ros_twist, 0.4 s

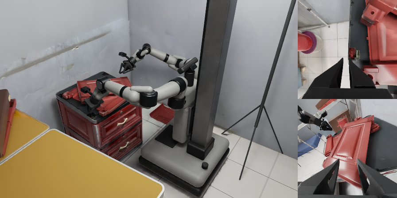R 505 4 588, 6 91 -41, 90 -23 -38, 47. L 406 423 552, 47 11 -87, -5 -99 -15, 15. Camera -600 1236 1483, 48 -67 -56, -82 -58 0

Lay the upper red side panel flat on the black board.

right_twist: {linear: {x: -0.152, y: 0.101, z: -0.008}, angular: {x: -0.95, y: -0.76, z: 0.97}}
right_gripper: {position: 0.048}
left_twist: {linear: {x: 0.002, y: -0.001, z: 0.000}, angular: {x: 0.00, y: 0.00, z: 0.00}}
left_gripper: {position: 0.016}
